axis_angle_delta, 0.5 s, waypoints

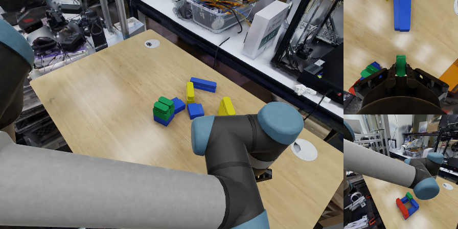R 631 -238 97, 1 0 -100, 63 -77 1, 23. Camera 349 -300 671, 35 51 -79, 82 -57 0

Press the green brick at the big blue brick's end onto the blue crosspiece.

position: -0.3 -0.1 0.4; rotation: 0.34 0.49 -0.80 0.1; gripper: 0.0
